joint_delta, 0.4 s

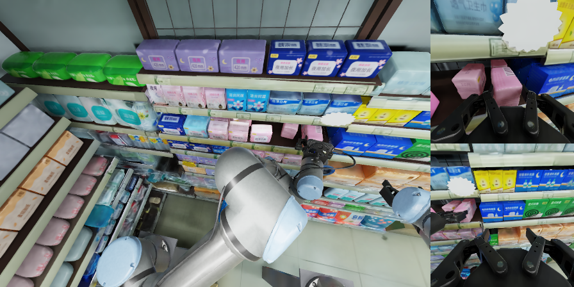R joints -110 -82 -138 -166 -103 173, 382 -520 147, 90 -8 -42, -9 -100 0, 87. L joints -135 -150 -86 36 119 -14, 587 -295 77, 92 -24 -30, -24 -97 4, 64. Camera 73 -4 764, 52 19 -83, 20 -98 -10

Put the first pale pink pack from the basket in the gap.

R500500500500500500501 L504497506497496502461
